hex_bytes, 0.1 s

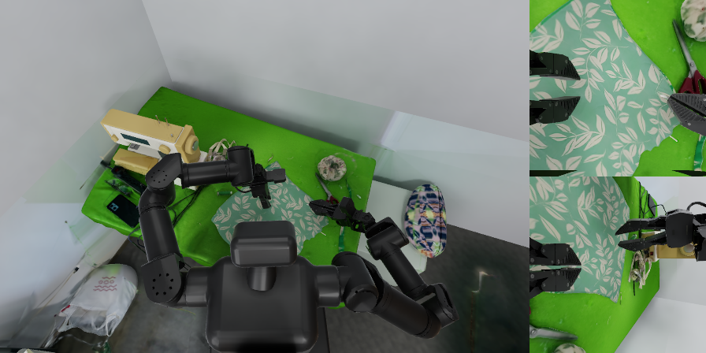R 172 1204 540, -74 47 48, 52 -5 85, 4. L -19 1206 560, 19 98 1, 3 0 -100, 28. Camera 1275, -2 87 49, 100 2 0

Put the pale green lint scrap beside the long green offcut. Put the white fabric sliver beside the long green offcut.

7A587878F7657EA86DFFF76D7C77F380379B7FAB54
